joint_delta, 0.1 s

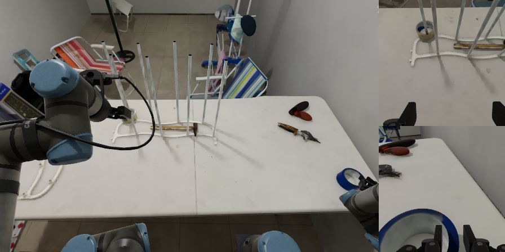R joints -158 -134 -115 22 136 -36, 293 -876 58, 85 -19 -48, -22 -97 -1, 28. L joints -77 -55 -112 -77 85 11, 376 227 422, 46 0 -89, 0 -100 1, 88. Camera -60 -19 927, 62 -2 -78, -2 -100 1

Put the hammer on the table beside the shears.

R485552480457511484501
